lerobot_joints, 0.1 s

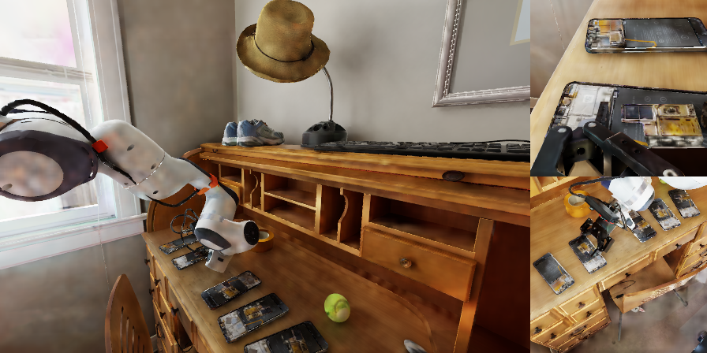R joints -27 64 18 -77 47 113 47, 684 34 191, 3 86 -50, 100 -5 -1, 82. Camera 232 -642 638, 78 60 -19, 61 -79 0
{"j1.pos": -26.9, "j2.pos": 64.4, "j3.pos": 17.5, "j4.pos": -76.7, "j5.pos": 46.7, "j6.pos": 113.0, "j7.pos": 46.6, "grip.pos": 97}

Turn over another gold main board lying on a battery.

{"j1.pos": -26.8, "j2.pos": 65.2, "j3.pos": 17.7, "j4.pos": -76.2, "j5.pos": 46.9, "j6.pos": 113.5, "j7.pos": 46.0, "grip.pos": 96}
